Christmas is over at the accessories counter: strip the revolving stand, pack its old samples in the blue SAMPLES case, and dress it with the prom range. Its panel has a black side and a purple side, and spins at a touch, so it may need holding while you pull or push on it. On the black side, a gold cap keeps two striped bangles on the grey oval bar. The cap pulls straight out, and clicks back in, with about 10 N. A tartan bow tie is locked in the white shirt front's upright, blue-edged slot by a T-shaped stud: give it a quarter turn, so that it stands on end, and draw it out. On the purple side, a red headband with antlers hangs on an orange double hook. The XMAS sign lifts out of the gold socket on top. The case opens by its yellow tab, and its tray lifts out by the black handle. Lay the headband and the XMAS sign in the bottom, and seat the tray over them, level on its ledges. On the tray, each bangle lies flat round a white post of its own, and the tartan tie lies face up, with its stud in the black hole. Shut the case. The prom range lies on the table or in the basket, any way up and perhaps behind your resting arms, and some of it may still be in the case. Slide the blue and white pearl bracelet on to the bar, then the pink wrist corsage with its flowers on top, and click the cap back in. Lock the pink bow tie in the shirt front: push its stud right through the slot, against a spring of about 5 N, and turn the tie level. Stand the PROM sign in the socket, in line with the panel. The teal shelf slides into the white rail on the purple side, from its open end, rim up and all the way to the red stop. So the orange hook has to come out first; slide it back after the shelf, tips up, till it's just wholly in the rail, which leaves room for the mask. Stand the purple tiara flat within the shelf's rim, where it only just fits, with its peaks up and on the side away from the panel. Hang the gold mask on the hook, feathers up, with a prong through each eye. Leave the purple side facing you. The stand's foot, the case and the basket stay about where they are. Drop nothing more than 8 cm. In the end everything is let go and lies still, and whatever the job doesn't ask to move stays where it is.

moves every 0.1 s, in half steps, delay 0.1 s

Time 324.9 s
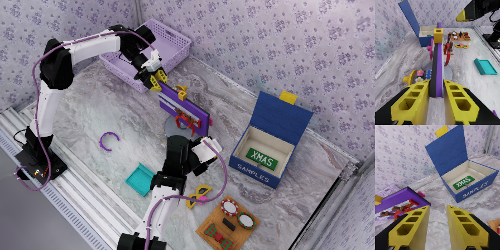C556 R516717382562532571553550431028 L480720442566549443435498424019

R416480555635534556500
R414490550629526562500
R413502548614518564500
R413516548599512563500
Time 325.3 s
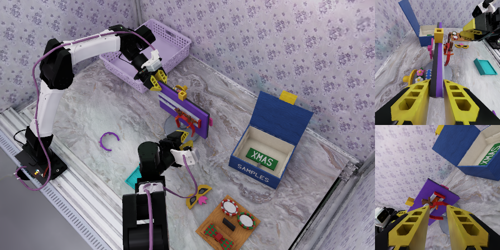C556 R501722391564513576533585458028 L480720442565550443436497424019

R435514553578508552500
R453502561564506544500
R490484551547508529500
R512484536533508519500
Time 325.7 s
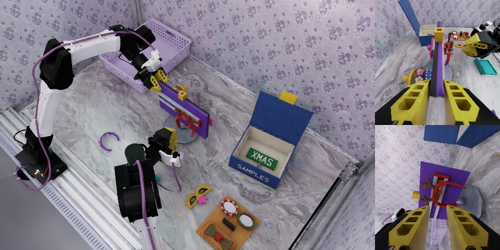C556 R491728400563503577511598486028 L480720442565550443436497423019

R514490520519506512500
R509498512511506506500
R504506509508504503500
R499506509505502502500
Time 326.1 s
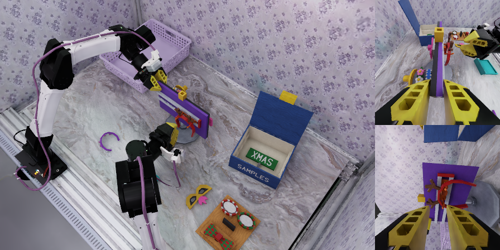C556 R492726402565500576506600495028 L480720442565550443436497423019

R499508509505502502500
R499508509
R500508506
R501504504
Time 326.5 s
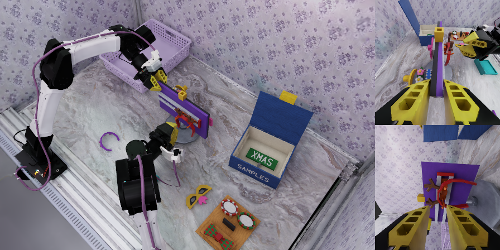C556 R492726403565499576506600496028 L480720442565550443436497423019

hold
hold
hold
hold
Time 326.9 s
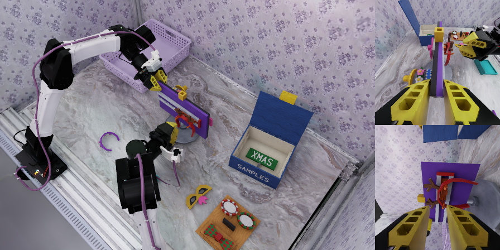C556 R492726404565498576505600498028 L480720442565550443436497423019

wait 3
R509500518499500503500
R521500537501502504500
R530500544
R531508542496500500500
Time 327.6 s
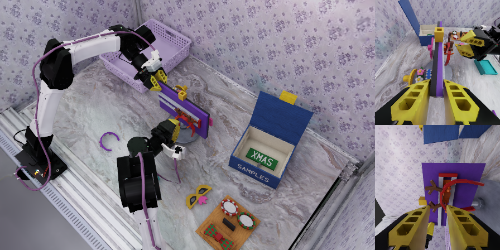C556 R495724407568497574503600502028 L480720442565550443436497423019

R520512531491496499500
R508512527491494499500
R502512523493492498500
R502512521493492498500
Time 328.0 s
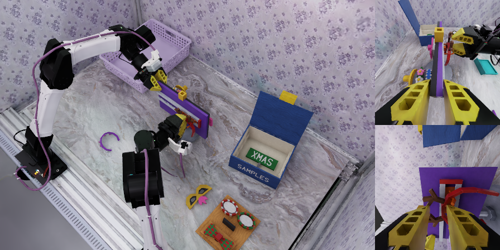C556 R500724410570497571502600503028 L480720442565550443436497423019

R500514517493492498500
R497510514493492498500
R492510512493492498500
R491510510493492498500
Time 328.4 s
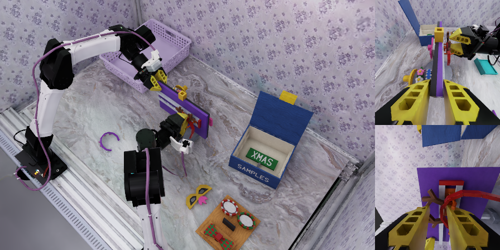C556 R501724411570497571502600503028 L480720442565550443436497423019

R491512510493492498500
R491510510493492498500
R493510509493494498500
R496506506496496500500
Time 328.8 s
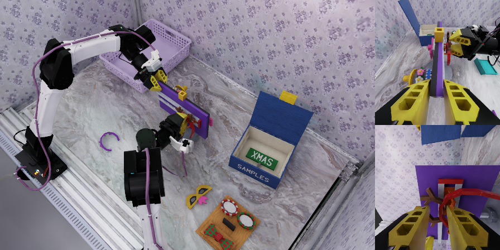C556 R500725412568498573503600500028 L480720442565550443436497423019

R497504503
hold
hold
hold
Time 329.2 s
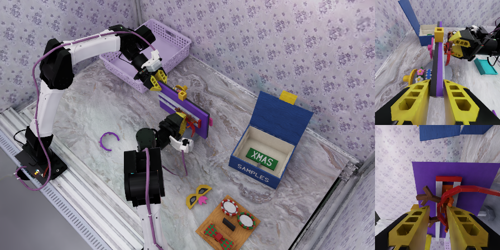C556 R500726413567499574503600499028 L480720442565550443436497423019

hold
R502498499500500500472
R502498499500500500472
R500498500500500500490
R502498499
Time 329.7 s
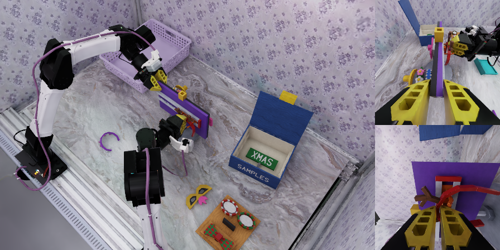C556 R500726413567499574503600499005 L480720442565550443436497423019

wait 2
R494486490502502499496
R486474480504504500496
R475476467
R468478455502502499496
R462478450
R463482454502500499496
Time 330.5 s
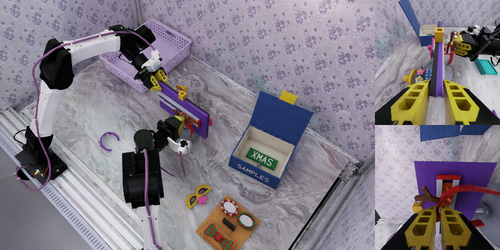C556 R497725411567499574503600499005 L480720442566550444436498423019

R476486466
R484484476
R490478480
R495476481
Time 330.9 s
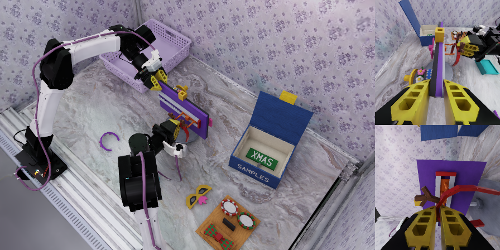C556 R494726408566500575503600497005 L480720442566550444436498423019

R495476481504504500496
R495476481504504500496
R494478485504504500496
R498486490
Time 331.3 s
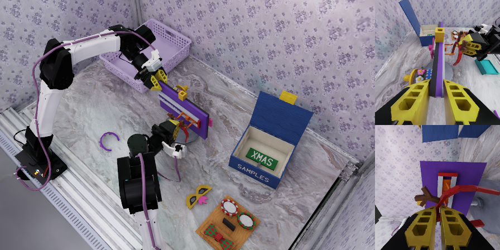C556 R493724406567499574503600498005 L480720442566550444436498423019

R500498496
hold
hold
hold
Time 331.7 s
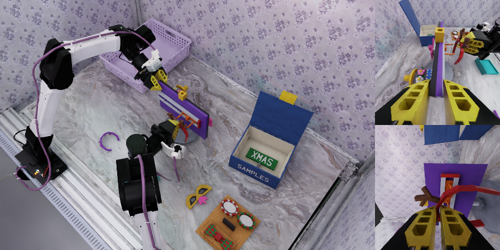C556 R493723405568499573503600499005 L480720442566550444436498423019

hold
R510524481458492480496
R522546462414484460496
R546536440393478449496
R560520434385474445496
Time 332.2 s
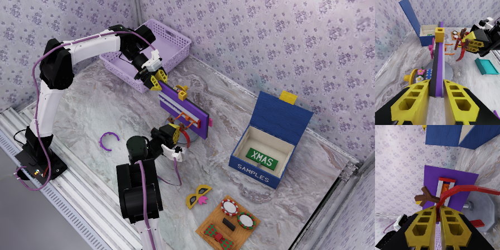C556 R495724401566506575513597480005 L480720442566550444436498423019

R578528440382472449496
R580546450377468453496
R580570463369462460496
R580572474369458466496
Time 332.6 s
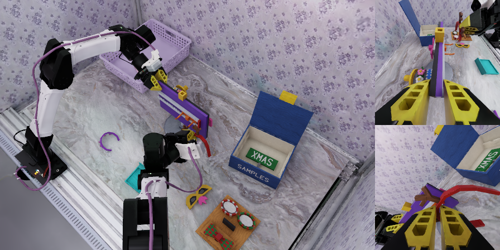C556 R511722390564530570540565436005 L480720442566550444436498423019

R578562479373450480496
R574560476374446490496
R579558478382442504496
R582568479384440516496
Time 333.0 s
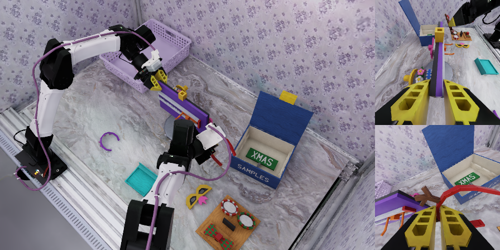C556 R525722389559555559556525421005 L480720442566550444436498423019

R581570478396442531496
R576562480410444539496
R569550484430452542496
R561544487444458543496
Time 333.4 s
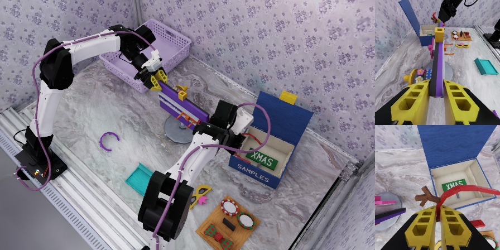C556 R544725390543581540572496431005 L480720442566550444436498423019

R548542490459464539496
R540542491469470537496
R534552493479478529496
R537556501486486525496
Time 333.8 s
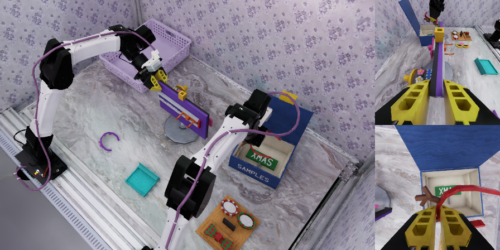C556 R558726393527591531583494444005 L480720442566550444436498423019

R517566494487492522496
R501572487487496522496
R491558482490498519496
R490548485492500518496
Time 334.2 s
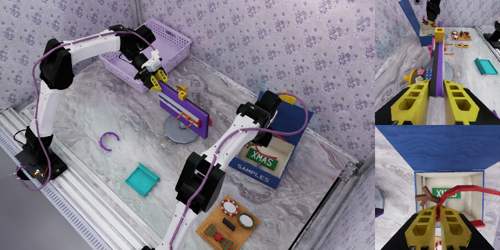C556 R561731393523593529585495448005 L480720442566550444436498423019

R492544486493502515496
R496538489495502515496
R498538488495502515496
R498534490495504515496
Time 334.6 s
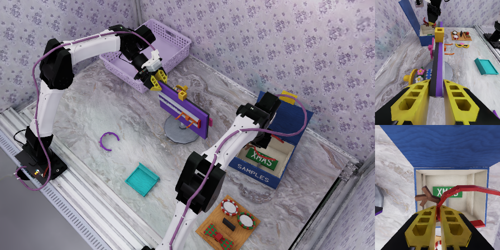C556 R560732392521593528586496449005 L480720442566550444436498423019

R498534490494504513496
R496528491494502511496
R496514495496502506496
hold
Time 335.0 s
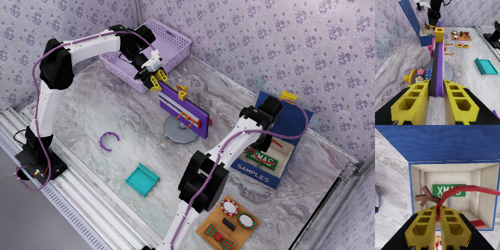C556 R560737391516595526586499448005 L480720442566550444436498423019

R503492501
R503490503
R503490503
R503492503
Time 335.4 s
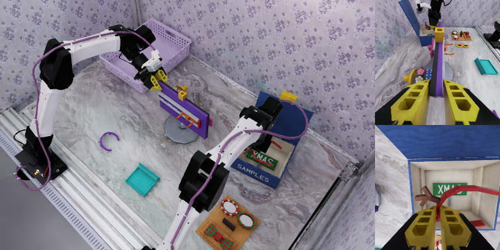C556 R559737391516596525586500448005 L480720442566550444436498423019

hold
hold
hold
R508518510507500495496
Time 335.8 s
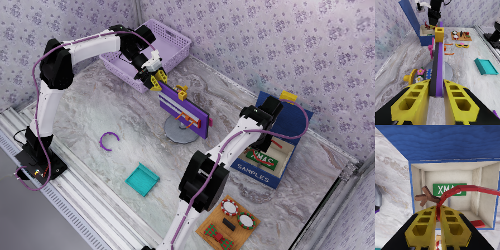C556 R560737391516595525585500448005 L480720442566550444436498423019

R516538520512498493496
R513558517510498494496
R511560513509498495496
R509552512509498495496
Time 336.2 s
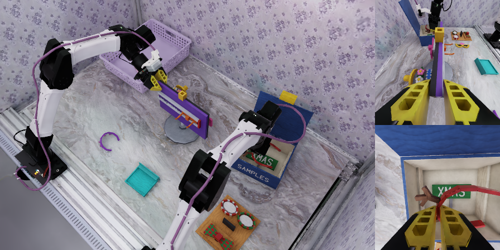C556 R560745391516595526585500448005 L480720442566550444436498423019

R507550508507498497496
R505544507506498498496
R505536507
R504534505
